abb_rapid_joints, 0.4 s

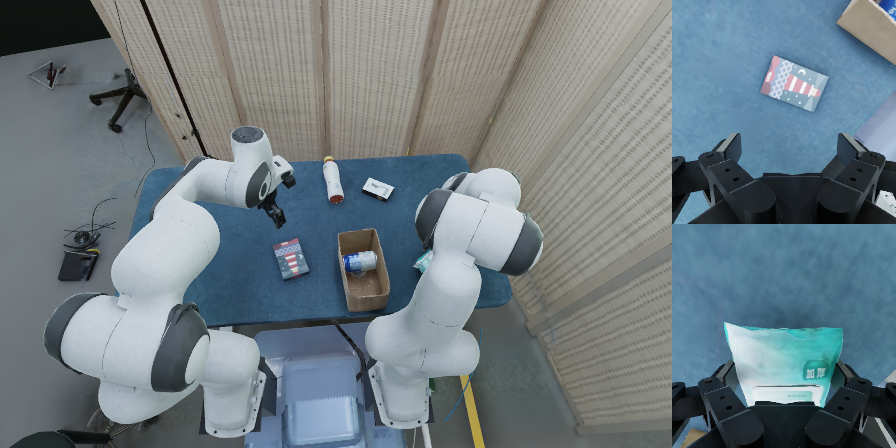R joints -12 11 -22 -135 13 134 -31, 391 -497 104, -10 17 -98, -85 -53 0, 79. L joints -9 -23 -7 -142 -3 119 -8, 398 126 303, 0 0 -100, -78 -62 0, 85. Camera -197 -32 1198, 53 -4 -85, -4 -100 1
T_ROB_R: MoveAbsJ [-12.2,11.5,-21.7,-135.1,13.1,134.5,-31.2], vmax, fine, tool0;
T_ROB_R: g_MoveTo 78.6;
T_ROB_L: MoveAbsJ [-9.4,-23.3,-7.3,-141.7,-3.4,118.7,-8.1], vmax, fine, tool0;
T_ROB_L: g_MoveTo 84.9;

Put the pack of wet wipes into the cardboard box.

T_ROB_R: MoveAbsJ [-7.7,-11.9,-20.7,-145.8,-9.1,131.3,3.5], vmax, fine, tool0;
T_ROB_R: g_MoveTo 38.6;
T_ROB_L: g_MoveTo 85.0;
